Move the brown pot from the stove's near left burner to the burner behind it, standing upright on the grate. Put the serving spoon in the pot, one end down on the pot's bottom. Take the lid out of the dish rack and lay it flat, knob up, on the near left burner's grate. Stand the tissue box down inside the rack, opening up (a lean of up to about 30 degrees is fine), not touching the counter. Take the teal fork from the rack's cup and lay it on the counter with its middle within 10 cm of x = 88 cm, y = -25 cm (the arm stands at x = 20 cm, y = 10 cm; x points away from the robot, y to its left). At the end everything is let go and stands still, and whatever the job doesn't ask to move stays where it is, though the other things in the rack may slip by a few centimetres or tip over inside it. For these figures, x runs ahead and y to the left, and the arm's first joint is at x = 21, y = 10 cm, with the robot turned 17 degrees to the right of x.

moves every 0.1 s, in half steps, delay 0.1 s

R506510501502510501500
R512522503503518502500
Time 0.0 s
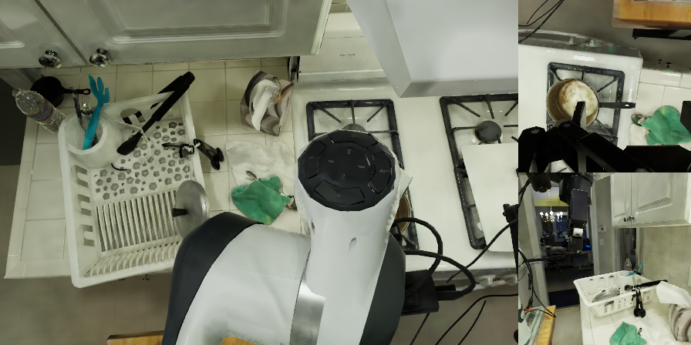C574 R534648259521597488403520485089e481583153

R522540506508532502494
R529554510511544505494
R533564511515552507492
R532566513515556507500
R532566513516556508494
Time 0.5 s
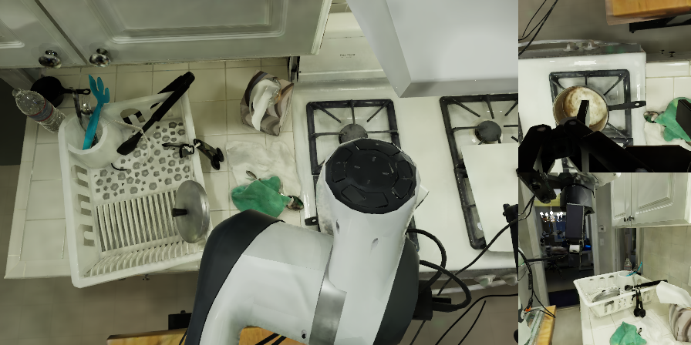C574 R539656259517598489402518509080e481582157

R531566514516558508500
R531566514516558508494
R532566513515558507500
R532566513515558507494
R534566514515558507500
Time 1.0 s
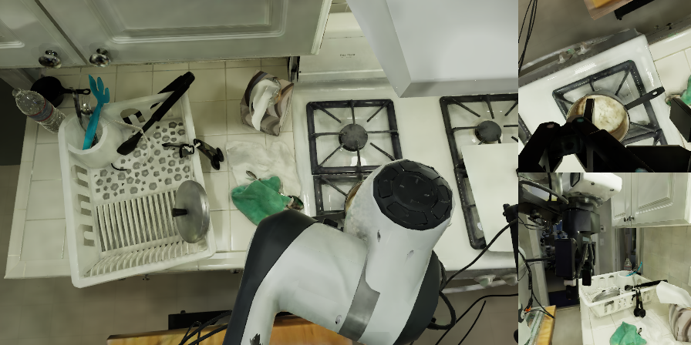C574 R545668261511599492410513542074e481580163

R533564515515558507493
R534564514515558507500
R534564514516558505493
R534564514516558505500
R534566514515558507494
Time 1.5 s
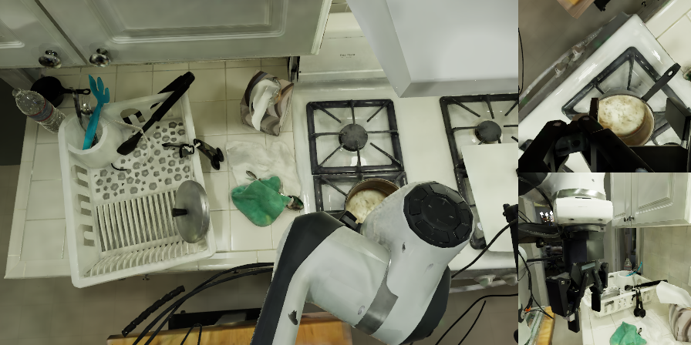C574 R550679263506600498426506567064e483578169

R534566514515558507500
R535566512515558507494
R537566513515558507500
R537564513515558507493
R538564511515558507500
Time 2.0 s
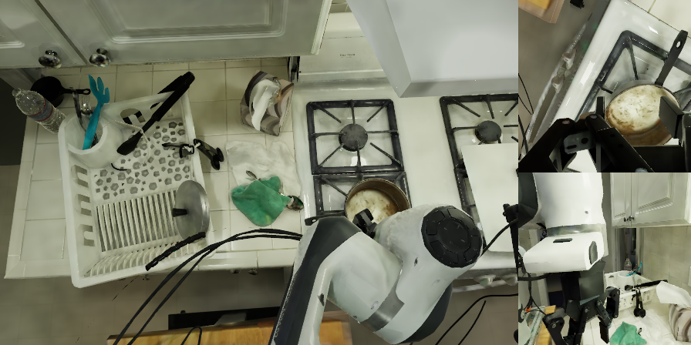C574 R557692265503600505456496590056e486577178

R538564511515558507494
R538566511515558507500
R538568511513558506494
R538572514513558506500
R537572516511554505500
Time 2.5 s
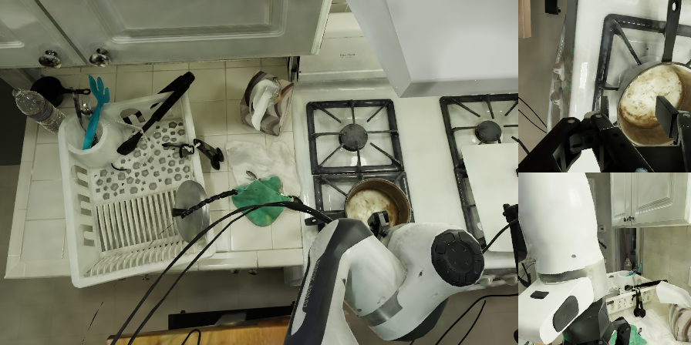C574 R563703267502599513488487598047e491577187

R535570516510548503500
R531562514508540502500
R525548513506530501500
R519538514506524501500
R516528517506520501500
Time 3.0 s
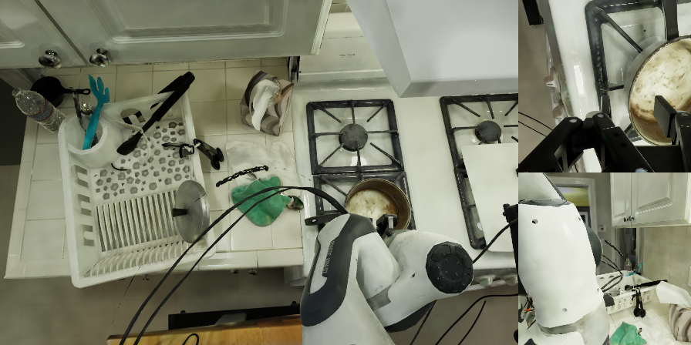C574 R567714268504598517510482598047e495579197

R515522518506518501500
R515518518504514500500
R516518517504512500500
R514516516503510499500
R513518517503510499500
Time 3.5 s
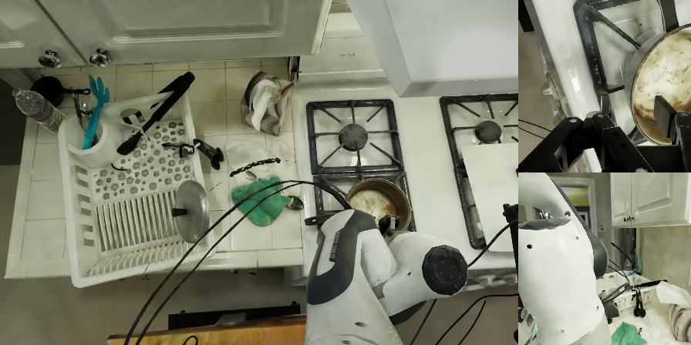C574 R569718269504598519520481596047e497580202

R511514516503508499500
R510508515
R508504514
R506500513
R506498513
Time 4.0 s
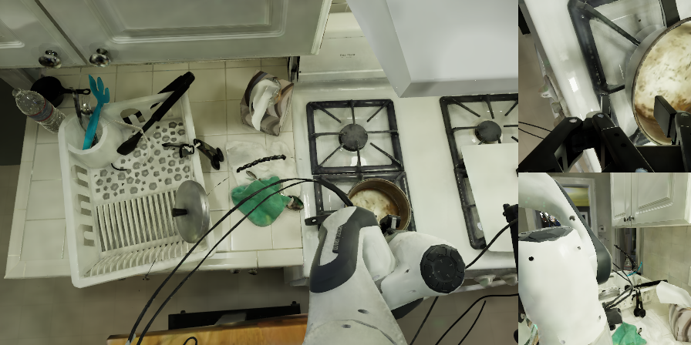C574 R570720270505598519523481595047e498581205

R504498512
R504498509
R503500507
hold
hold
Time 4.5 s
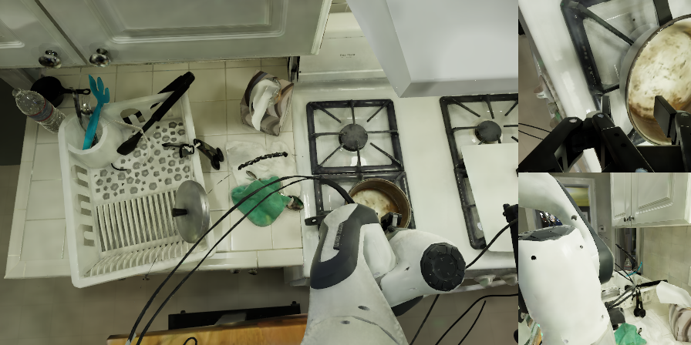C574 R570720272505598520523479595047e498581205

hold
hold
hold
R501518503500500500494
R501536505500500500494
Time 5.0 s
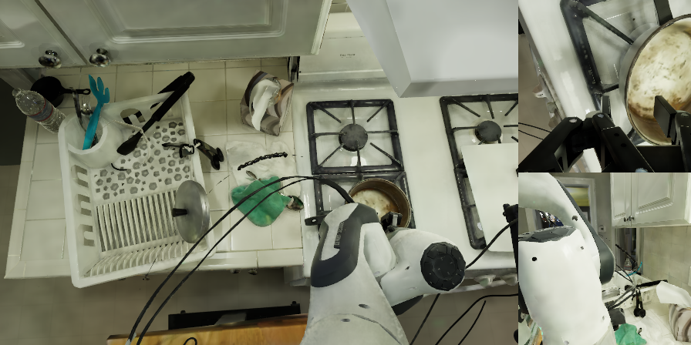C574 R570720272505598520523479595046e498582207

R501538505
R503544507497498501496
R506542506498498499495
R508538507
R510534503
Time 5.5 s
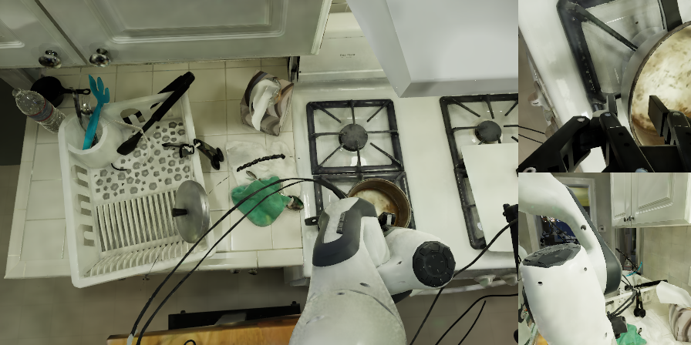C574 R569727273505598520522479595036e500584212

R511528502
R511524502
R509516501
R508516502
R506516501
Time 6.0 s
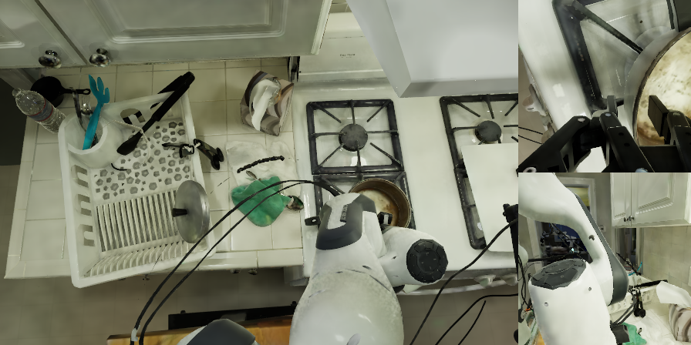C574 R570732274505598520522479595036e502586217

R506514501
R507508500
R508504498
R507500497
R505498499
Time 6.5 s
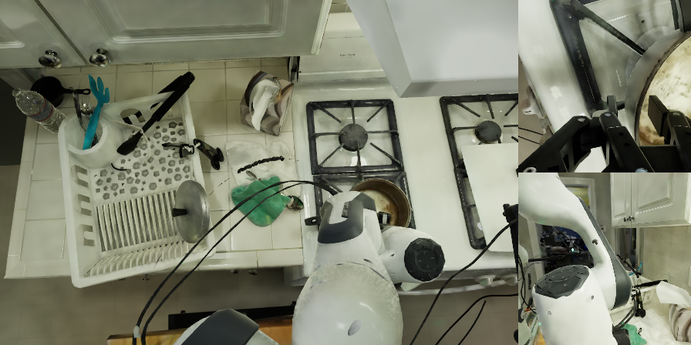C574 R570734274505598520522480595036e503587219

R504498498502502501464
R504498498502502501464
R503498499502500501467
R501498498500500500476
R497498501500500500485
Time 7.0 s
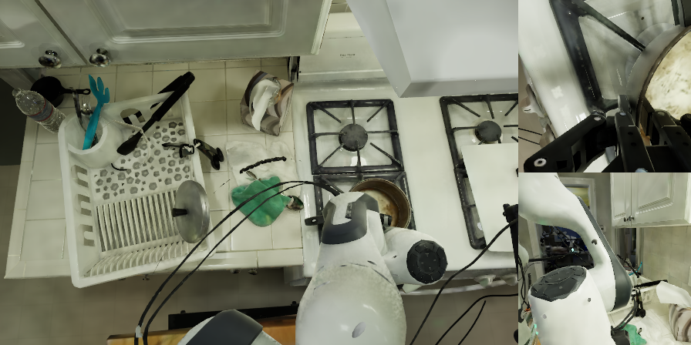C574 R571734274505598520522479595011e503588219

R497498501499500502493
R497498501499500502494
R497498501499500502494
R497498501499500502494
hold
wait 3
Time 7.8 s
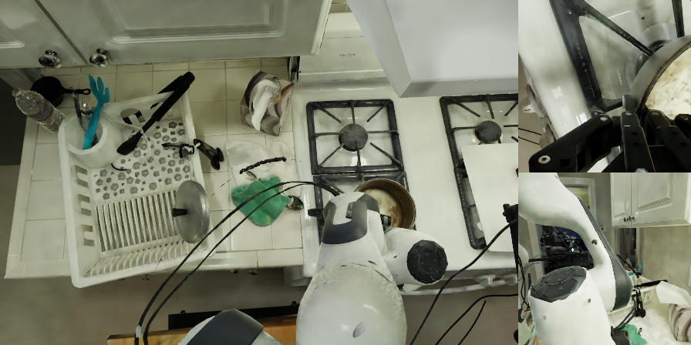C574 R571734274505598520522479595006e504588219

hold
hold
hold
hold
R499476502
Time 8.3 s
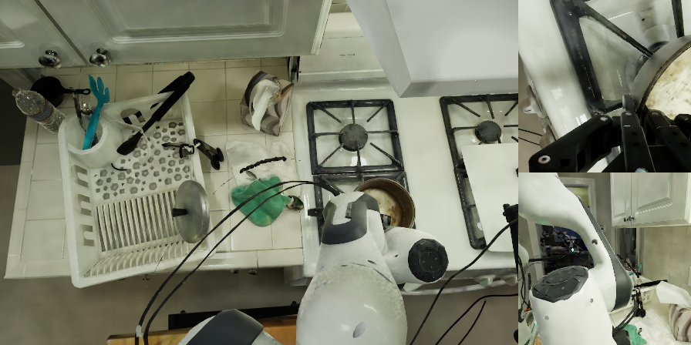C574 R571734274504598520522480595006e503587218

R500454504
R497442531
R494432560
R491436572
R490454585
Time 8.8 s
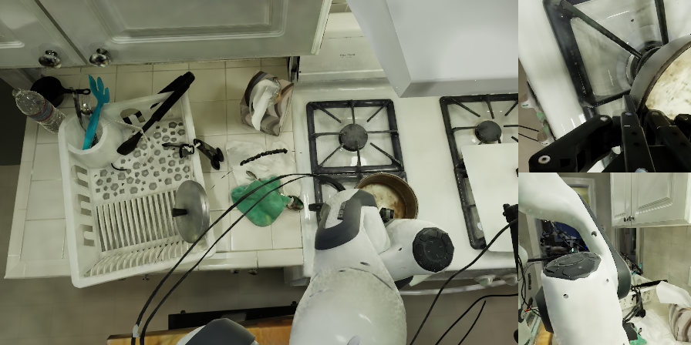C574 R571727279504598518522481596006e501586217

R492474591
R493488596
R500498577
R504506582
R504510589
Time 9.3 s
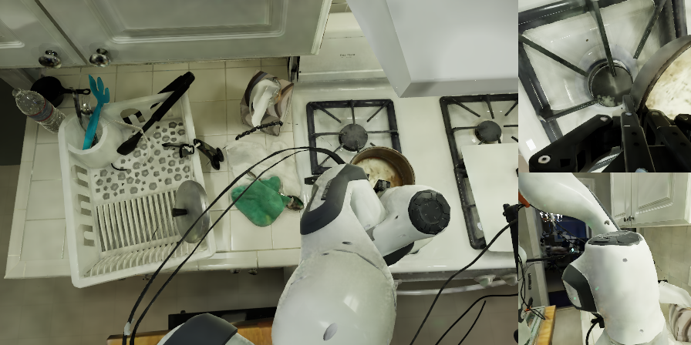C574 R568722294504598520523480595006e499587220

R504510601
R504508586
R501510590
R501510594
R500508603
